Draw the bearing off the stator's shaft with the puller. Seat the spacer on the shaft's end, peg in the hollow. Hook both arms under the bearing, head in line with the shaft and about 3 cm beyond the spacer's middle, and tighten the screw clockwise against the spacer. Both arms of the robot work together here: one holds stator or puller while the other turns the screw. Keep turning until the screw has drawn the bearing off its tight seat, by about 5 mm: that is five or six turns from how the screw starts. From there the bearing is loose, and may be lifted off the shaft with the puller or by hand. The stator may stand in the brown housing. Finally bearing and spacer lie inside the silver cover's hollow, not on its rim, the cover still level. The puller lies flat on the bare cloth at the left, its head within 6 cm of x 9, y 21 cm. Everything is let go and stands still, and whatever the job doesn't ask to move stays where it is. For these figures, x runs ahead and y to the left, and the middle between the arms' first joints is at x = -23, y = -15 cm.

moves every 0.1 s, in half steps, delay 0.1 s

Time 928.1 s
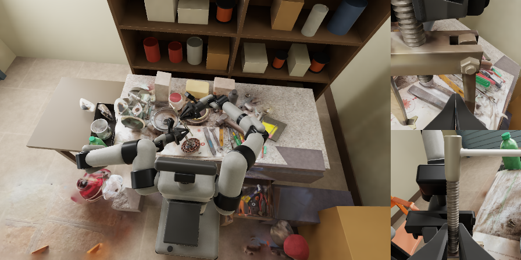C561 R483743396418515445456544578009e569704351 L496760389588512545545455423000e395707324

hold
hold
L489502495
L477502491
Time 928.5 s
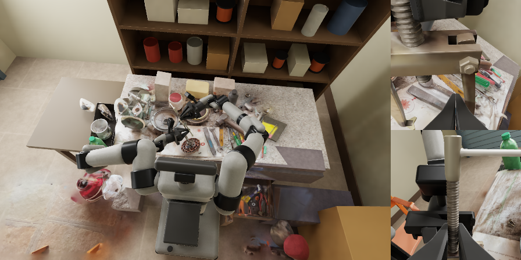C561 R482743396418515445456544578009e569704351 L497759389589511545545455423000e395706324

L469502493
L470504496
L474510493499498502540
L475518487496498502540
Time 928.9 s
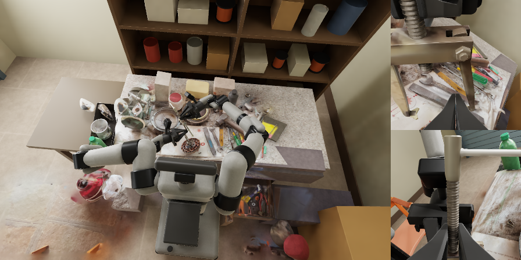C561 R482743396418515445456544578009e569704351 L493759387589510544543456421007e394703323

L474524484496498502526
L473524486498498503507
L472524488
L473524486498500503500
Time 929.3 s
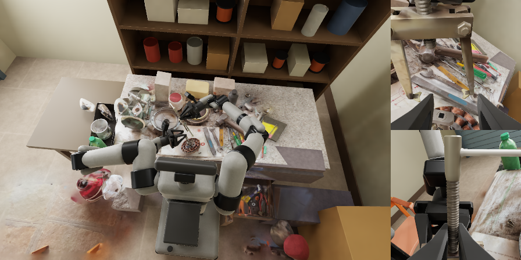C561 R482743396418515445456544578009e569704351 L489762384590511543543456422040e393702322

L478520489
L479518492496498502540
L480518490496498502540
L477520491498498503536
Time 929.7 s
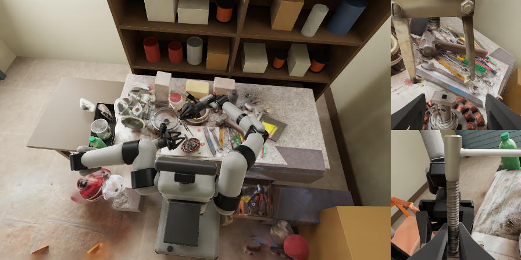C561 R482743396418515445456544578009e569704351 L486764382590512542543455421064e393701321

L479520492498498503517
L482518491498498503507
L484516492
L484514492
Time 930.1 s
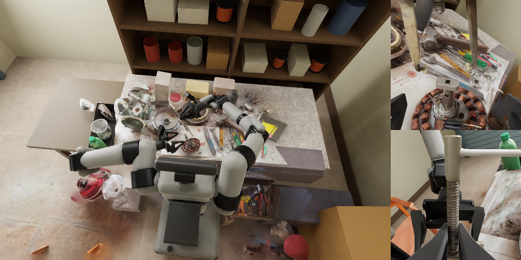C561 R482743396418515445456544578009e569704351 L484766380590513542543455422089e393700320

L485514493
L485514493
L487512494
L487512494
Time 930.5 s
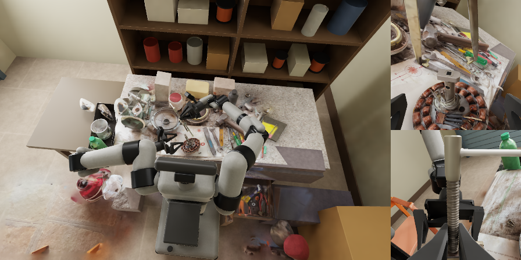C561 R482743396418515445456544578009e569704351 L482768379590513542543455422089e392700319

L486512496
L486514496498498503500
L487514494
L487512494
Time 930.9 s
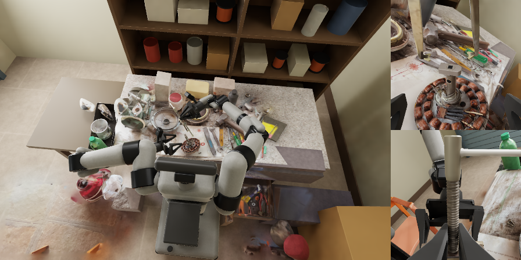C561 R482743396418515445456544578009e569704351 L481769378590513542543455422089e392700319

L487512494
L486512496
L486512496
L487512494498498503500
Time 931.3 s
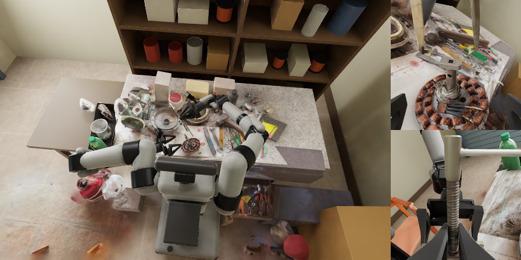C561 R482743396418515445456544578009e569704351 L480770377590513542543455422089e392700319

L489510495
L489508498
L491506499
L493506500
